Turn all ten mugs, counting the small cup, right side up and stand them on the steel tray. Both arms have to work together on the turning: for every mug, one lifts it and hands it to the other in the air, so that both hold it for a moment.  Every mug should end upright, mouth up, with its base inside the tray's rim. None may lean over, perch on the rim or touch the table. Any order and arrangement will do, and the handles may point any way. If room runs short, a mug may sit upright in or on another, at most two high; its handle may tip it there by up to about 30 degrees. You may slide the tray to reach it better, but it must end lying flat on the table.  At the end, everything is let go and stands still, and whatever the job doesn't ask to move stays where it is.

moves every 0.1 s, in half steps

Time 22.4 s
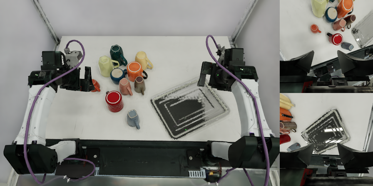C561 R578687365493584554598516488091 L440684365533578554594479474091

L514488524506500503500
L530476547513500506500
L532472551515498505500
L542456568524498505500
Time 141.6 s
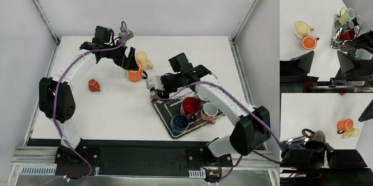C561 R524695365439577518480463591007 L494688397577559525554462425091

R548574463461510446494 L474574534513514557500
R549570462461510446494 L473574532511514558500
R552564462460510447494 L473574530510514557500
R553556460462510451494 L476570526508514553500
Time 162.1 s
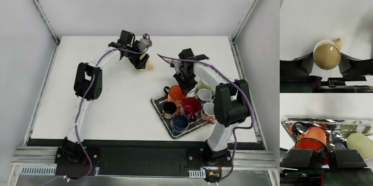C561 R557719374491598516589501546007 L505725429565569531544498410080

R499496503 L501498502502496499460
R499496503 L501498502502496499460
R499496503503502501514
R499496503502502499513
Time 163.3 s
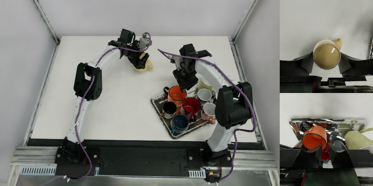C561 R556710375488597520590502544038 L504723427563572529548494412080

R466418494510518541522 L512378488486492457490
R458454495509518548500 L522378487488494444490
R452476498510518552500 L520376483490494439490
R447484501512518556500 L523380484489496434490
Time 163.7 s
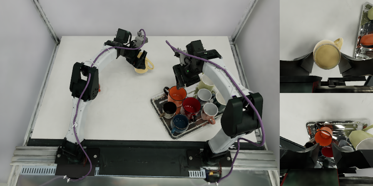C561 R551701373471592527591517537050 L504719422570567525554473420080

R441478507516518558500 L528382481489496434490
R438468513519518561500 L530384476489498434490
R435460515520516562500 L529380471489500434490
R434456513520516562500 L528374469491500433490
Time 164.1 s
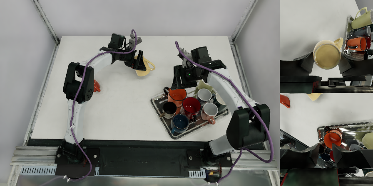C561 R543699371452580537587538531050 L505717415581555522553449432080

R434454513520514562500 L526368469492500435490
R434452513520514562500 L522366466492500435490
R435448512520512562500 L522364462493500437490
R436444514520512562500 L520366458491502438490
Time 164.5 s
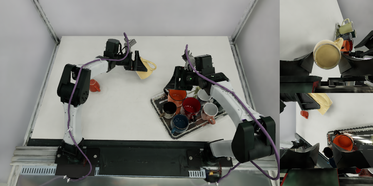C561 R536695369437562547577558526050 L506712407589539522545429446080

R438440513520512562500 L517368453491502441490
R441436514520510562500 L513370451491502441490
R450434518522514561500 L509372448490500443490
R459432522522518561500 L506374448491500445490
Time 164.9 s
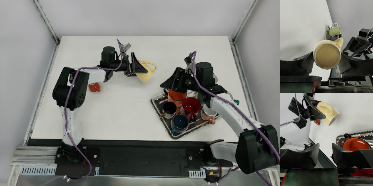C561 R529691369428541556561575524050 L507706398594524523532412464080

R464430519523518563500 L504374451491496445490
R468426517525518562500 L501374455492494447490
R477434520523514547500 L502386471502496457490
R482438520522512541500 L502392476507498461490
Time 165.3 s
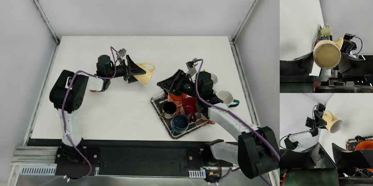C561 R524686368424520562543587523050 L506700391596512526517403481080

R486442520520510537500 L504398479509498464490
R488460514515510533500 L499406475509498467490
R488472512510508529500 L500414477510498469490
R494480513508508521500 L501418486514498473490
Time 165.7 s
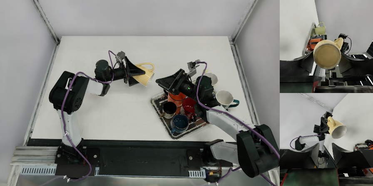C561 R522681368424506565530592526050 L506696387596504527507401490080

R495482512508508518500 L499424491515496478490
R494486510507508517500 L496432493513496479490
R492490507506506518500 L495438491508496479490
R492492507505506516500 L494442490507496480490
